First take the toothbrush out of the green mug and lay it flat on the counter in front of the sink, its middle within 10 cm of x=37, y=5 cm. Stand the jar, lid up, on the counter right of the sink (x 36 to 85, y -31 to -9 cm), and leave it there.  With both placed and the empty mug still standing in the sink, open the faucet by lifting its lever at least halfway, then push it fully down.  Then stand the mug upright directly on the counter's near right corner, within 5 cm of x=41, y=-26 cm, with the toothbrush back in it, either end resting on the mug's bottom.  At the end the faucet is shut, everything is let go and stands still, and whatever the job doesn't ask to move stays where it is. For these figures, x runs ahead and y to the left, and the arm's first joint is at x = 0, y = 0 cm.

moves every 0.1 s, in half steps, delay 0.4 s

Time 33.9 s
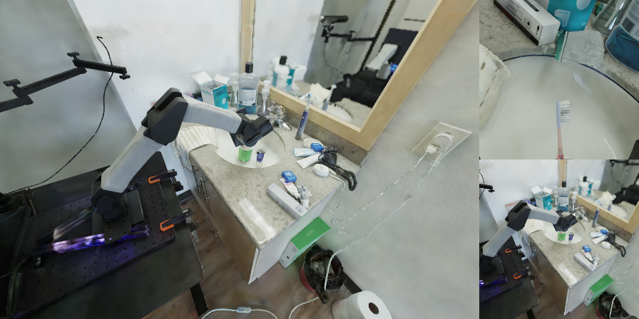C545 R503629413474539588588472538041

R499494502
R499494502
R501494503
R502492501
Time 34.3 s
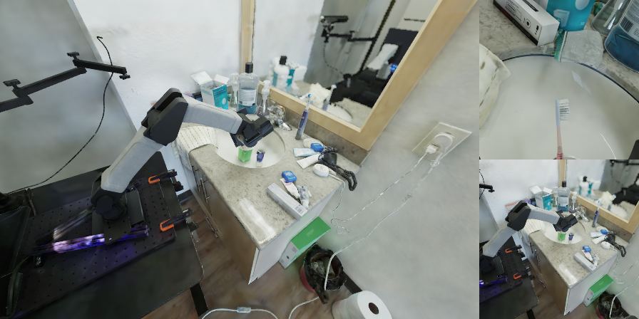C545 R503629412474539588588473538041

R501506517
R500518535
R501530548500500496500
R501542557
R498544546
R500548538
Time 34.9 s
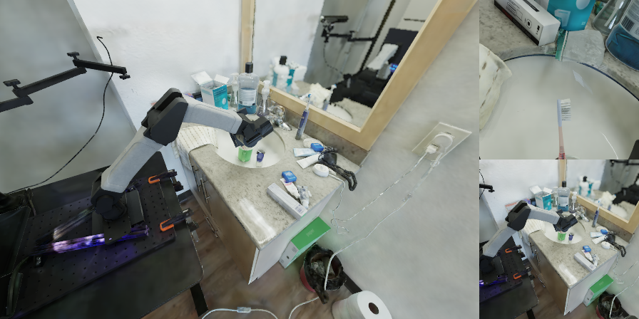C545 R503629412474539588589473538041

R507544530495504497500
R510540525495506497500
R510540525495506497500
R508538526495504497500
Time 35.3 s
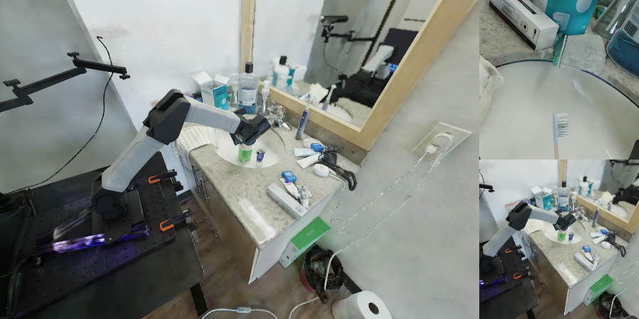C545 R501632419472537589588473539041

R506538525
R505536522
R506532520
R508530521
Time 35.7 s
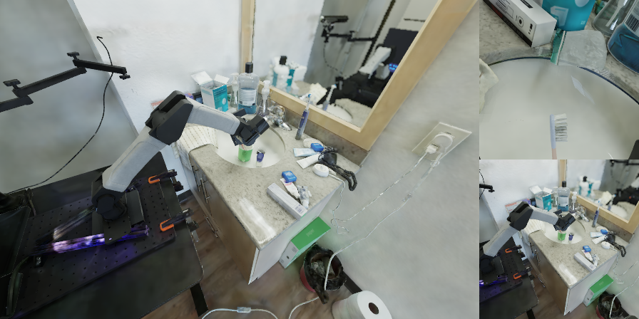C545 R502635422474538589588473538041

R508528521
R508526517
R506522513
R508520510
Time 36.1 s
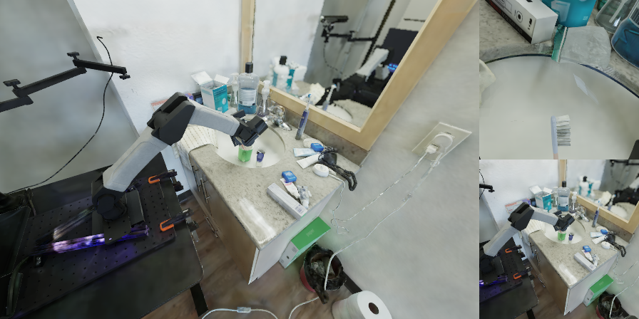C545 R502637424473538588589473538041

R508518510
R508520510
R505518508
R501512505
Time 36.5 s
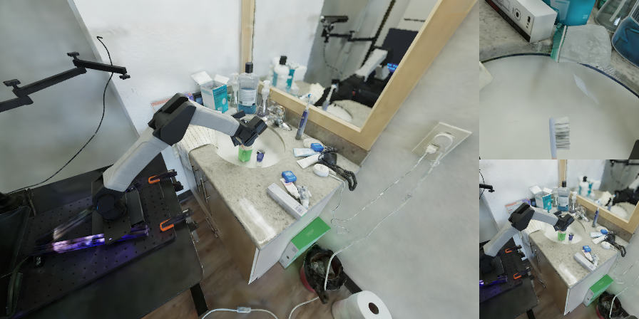C545 R502638425474538589589473538041

R501506503
hold
hold
hold
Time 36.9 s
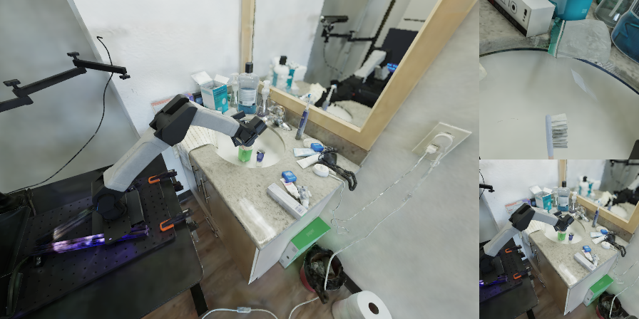C545 R502640426475540588588472538041

hold
R499500497502500501460
R499500497502500501460
R499500497502500501474
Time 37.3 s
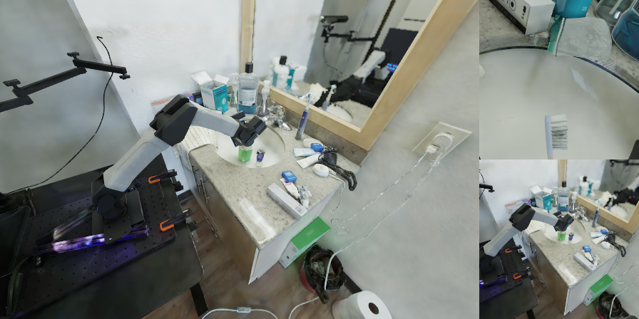C545 R503641426475540588588472537041

R498502496501500503495
R498502496
R497502498
R490476501
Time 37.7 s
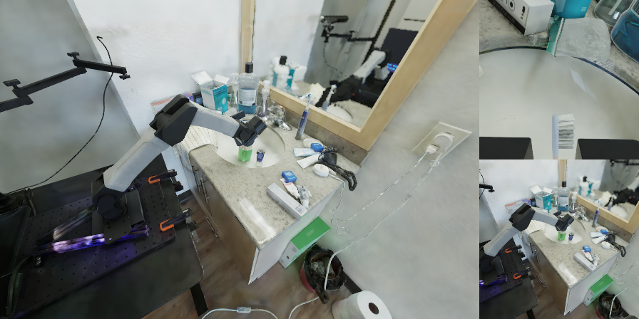C545 R503640426476540588588471537004

R485450505
R480408506
R476368509
R474328508499498497496
R482346510500498493496
R484338504498500492496
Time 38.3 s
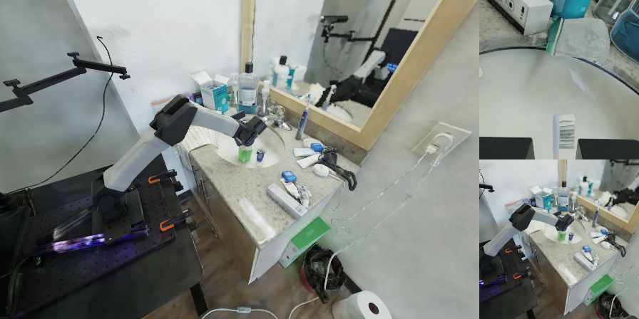C545 R502640426475540588589473537004

R476390471480504490496
R465432439463506491496
R459466418450508490496
R459484409445506487496
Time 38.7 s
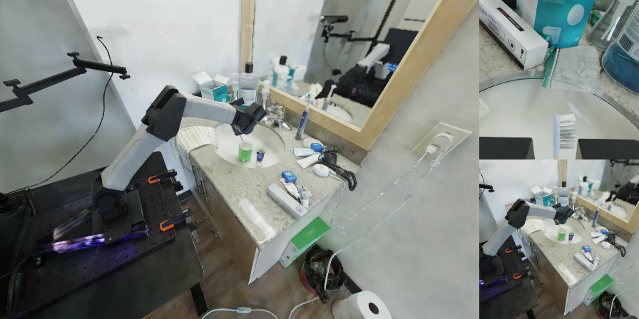C545 R500624428474540588589473538004

R458494404443506486496
R456502400441506485496
R455504397441506485496
R459502398440504482496
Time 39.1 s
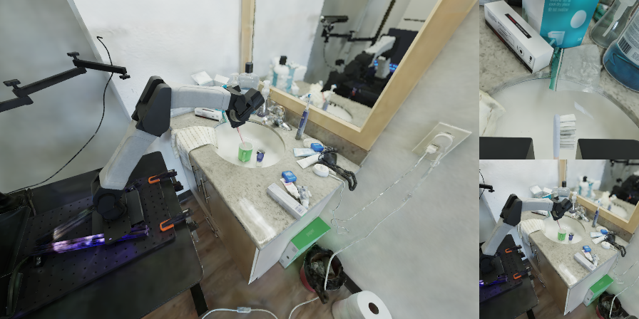C545 R497616419479556580590478539004

R463498400440504482496
R466494399442504481496
R465494396443504482496
R466492395442504483496
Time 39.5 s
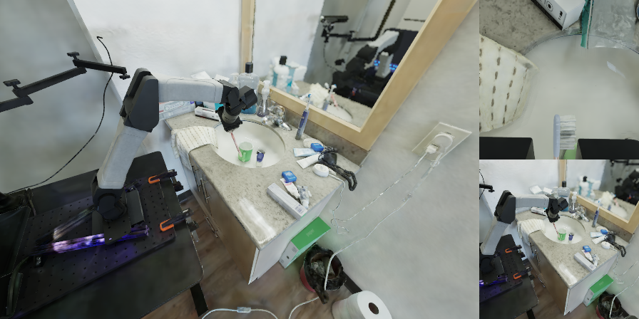C545 R491620408483574565590486540004

R466496383437508485496
R465502378435510488496
R468504384438510486496
R472500401447508484496
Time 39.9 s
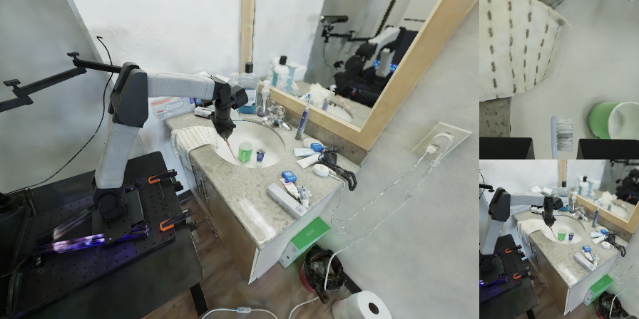C545 R485622396490590541589490544004

R480490429463504484496
R493494458478502486496
R502498478488502488496
R505502489496500488496
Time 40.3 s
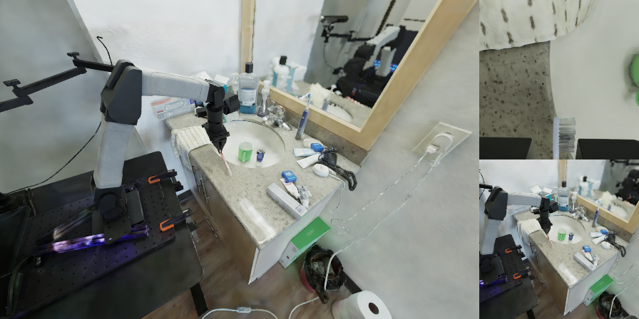C545 R480628379494599512591501541004

R506504494499500490496
R505504499501500491496
R508496502501500491496
R508496502501498491496
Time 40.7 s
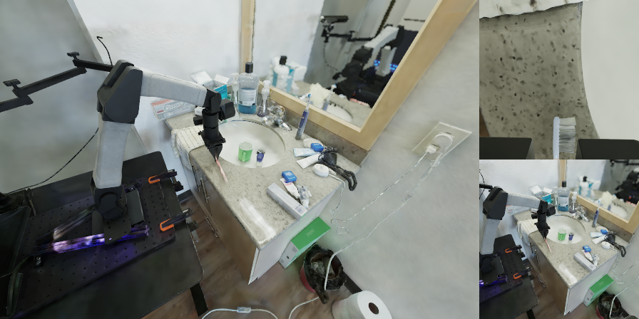C545 R478632373495600502592504540004

R504500500500498493496
R501504498
R500506500
R502504501
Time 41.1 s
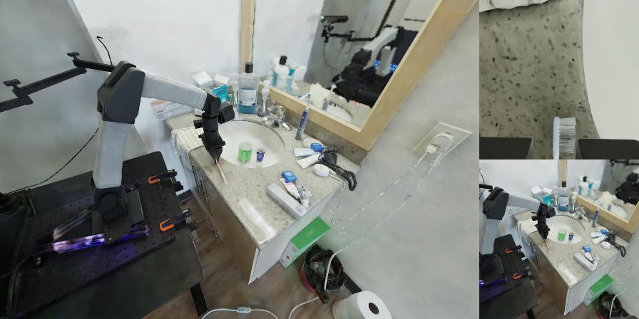C545 R479634373497600502592502539004

hold
hold
hold
hold
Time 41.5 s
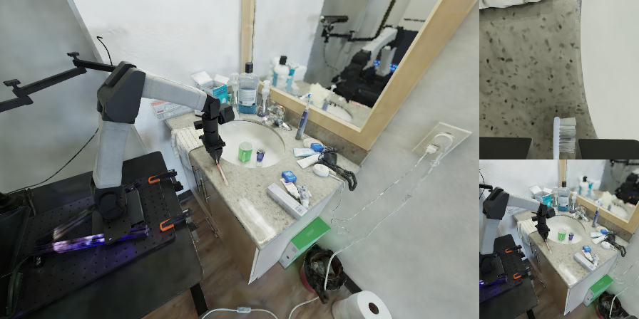C545 R479635373498600501592501539004

hold
hold
hold
hold
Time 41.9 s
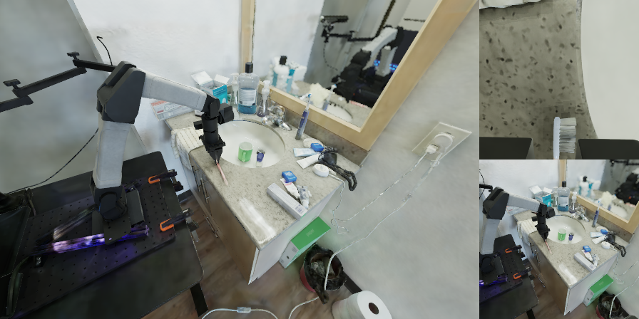C545 R479635373499600501592501540004

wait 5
R502502501503500499518
R502500501503500499518
R502498501503500499517
R514498508506498494500
R514472508506498494500
R514446508506498494500
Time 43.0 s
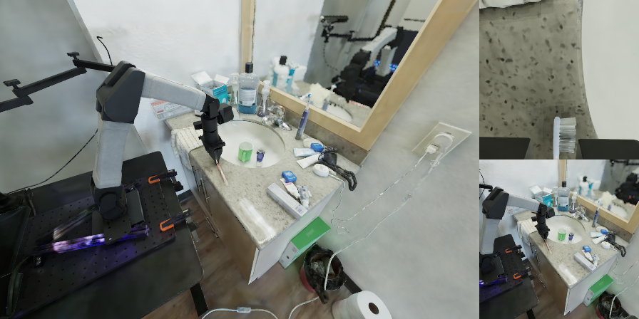C545 R477635372497600499592503539023

R532430517516504496500
R548416525530510497500
R562432529539516501508
R562460526544520506508
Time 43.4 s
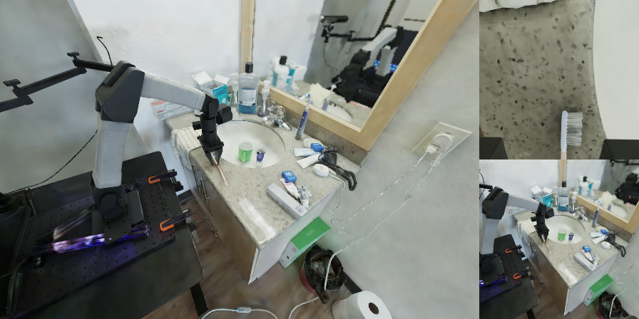C545 R477635373498600499592503539022

R555484529546520509508
R554502538548518510500
R557506544549520509507
R566498550552520506505
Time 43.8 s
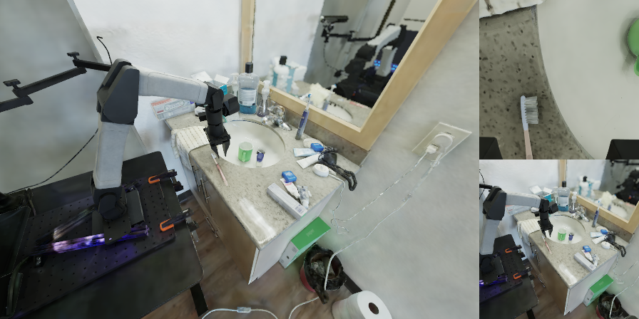C545 R487625376502599516595493531031

R571490553553522505508
R575486553555522503505
R575484553555522503507
R575486550555522503500
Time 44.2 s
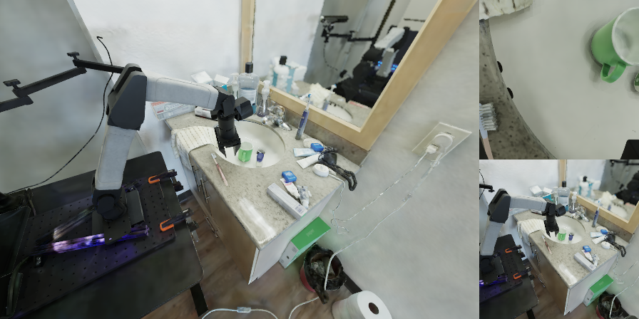C545 R495629380500593536598493519038

R575486550555522503507
R577484550555522503505
R582482550556522501507
R582482550556522501500
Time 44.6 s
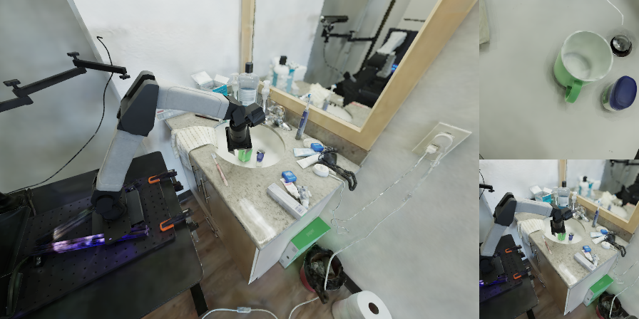C545 R506631385504582557600492505047

R563476539542516500500
R552486534532510498500
R542496528522506499500
R538504526519504500500
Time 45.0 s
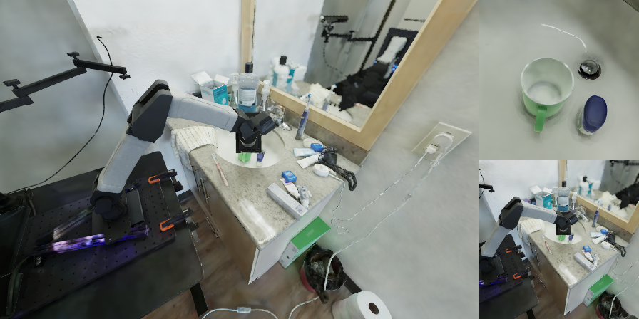C545 R516633391511567574599495490055

R535506519514504499500
R531500514512504500500
R529492511510502499500
R527488509509502496500
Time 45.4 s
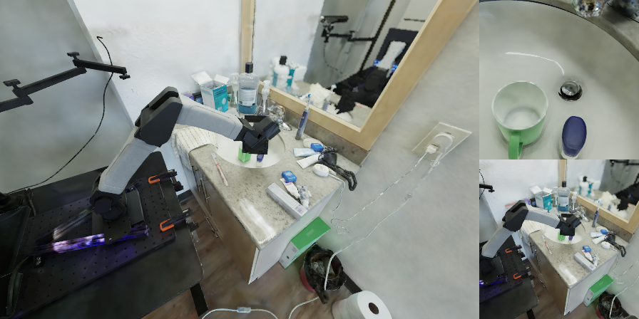C545 R522635395514558581599497485055

R524490507507502497500
R522496506
R520502505
R517500503
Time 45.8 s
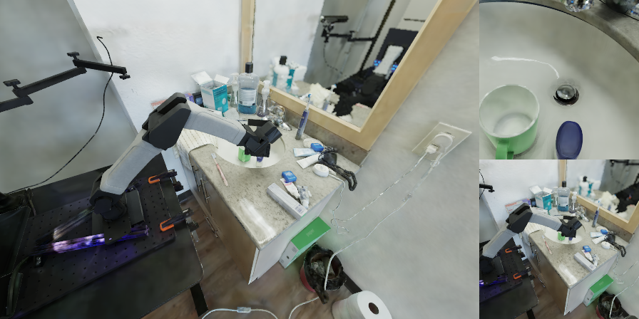C545 R525638397515555582599498483055

R513494501
R513488501
R512484503
R512486500
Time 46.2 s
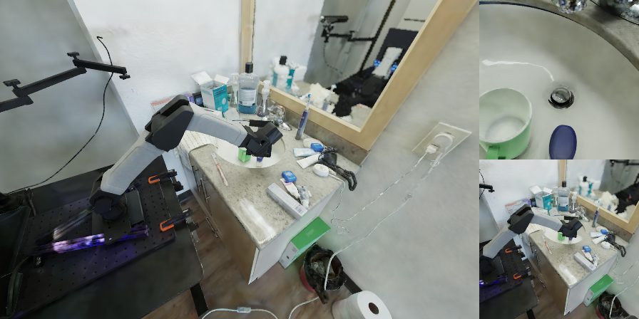C545 R526640398516554582598498482055

R511488502
R507490500
R504496498
R498502496
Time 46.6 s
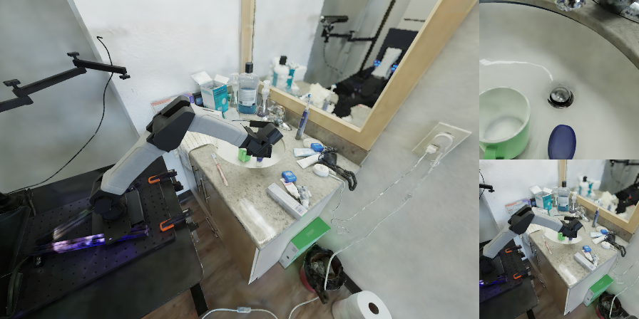C545 R527640398516554583598497482055

R496504495
R494504499
R496504500
R496502500
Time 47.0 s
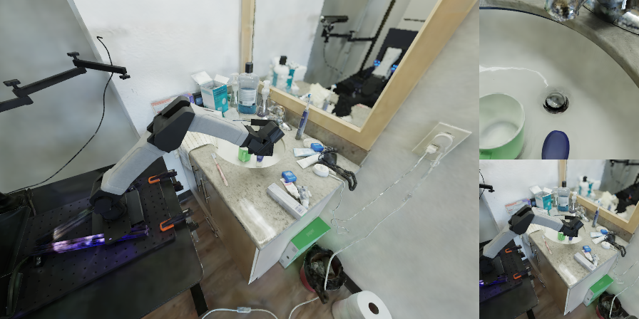C545 R529638398517552583598496482055

hold
hold
hold
R502516513
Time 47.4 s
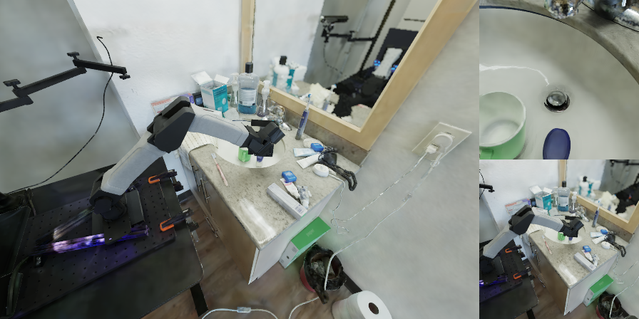C545 R528638398516553583598498482055

R506534525501498498500
R509552536
R513560543503498495500
R511554547504498493500
R513540548505498491500
R518514537505500489500
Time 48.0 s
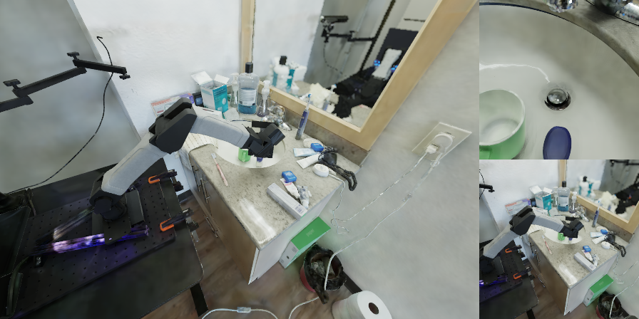C545 R529643398516553583598499482055

R523508528503500488500
R523506524503502488500
R521506520503502488500
R513516517501502491500
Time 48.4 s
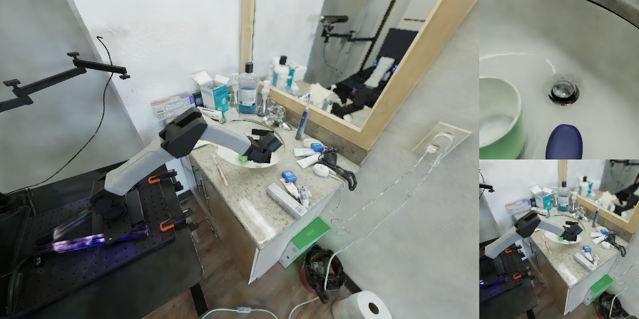C545 R528654404513553584599502483055

R510516518500500493500
R510518518500500493500
R510514518500502493500
R509510515500502493500
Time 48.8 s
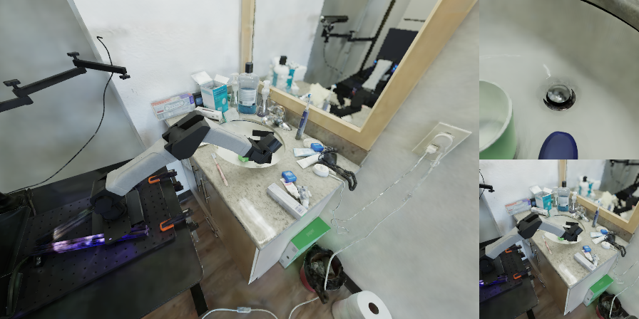C545 R530655405515552584599500483055

R511508516501502491500
R514508516501502491500
R512506515499502490500
R511500513498502492500
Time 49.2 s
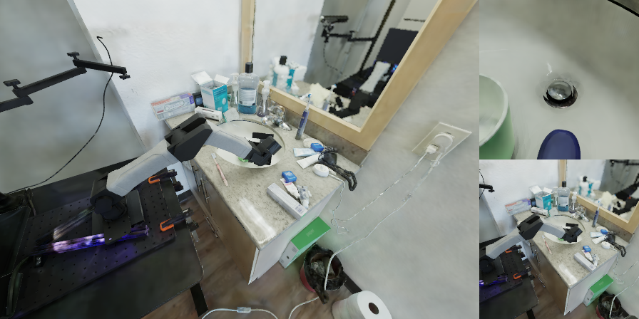C545 R529659406514552584599501483055

R511496513498500492500
R511494513500500493500
R510496511500500493500
R505500508499502495500
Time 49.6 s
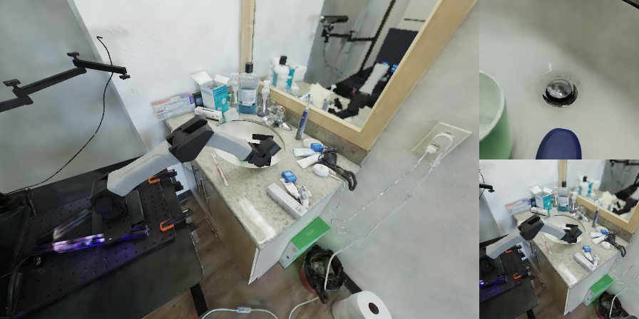C545 R530661406514552584599501483055

R503502507
R503502507
hold
R499504497
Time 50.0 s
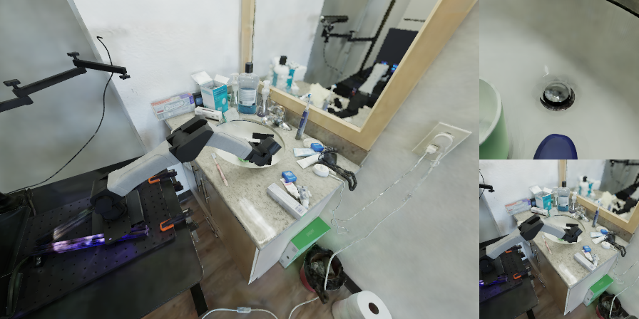C545 R531660407515551584599499483055

R500504496
R499506495
R496506495
R496506495
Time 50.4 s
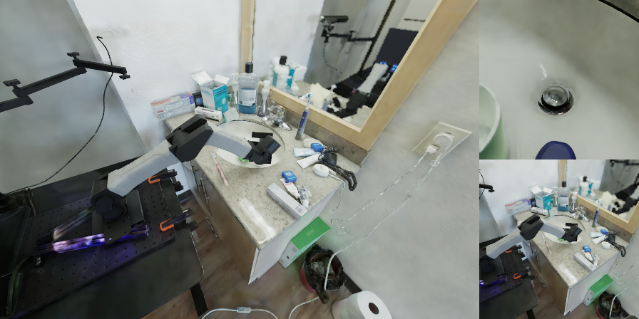C545 R531659409517551584598496483055

R496504495
hold
hold
hold
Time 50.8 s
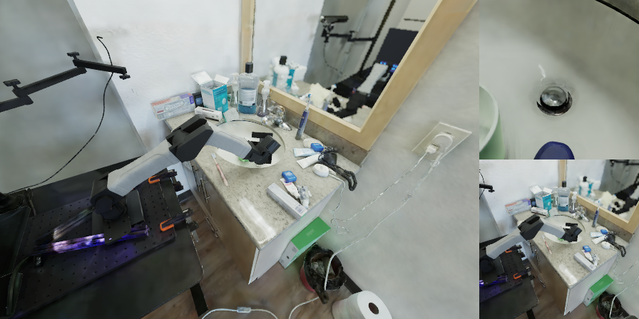C545 R531660408517551584598496482055

hold
R502496501500498500460
R502496501500498500460
R502496501500498500460
R502496501500498500468
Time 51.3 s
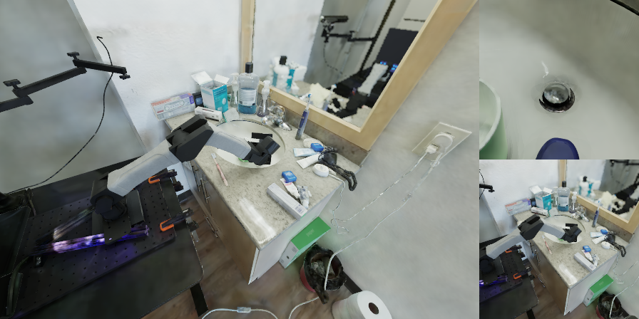C545 R531660408517552584598497482055

R502496501500500500468
R502496501500500500468
R501472505
R500446507
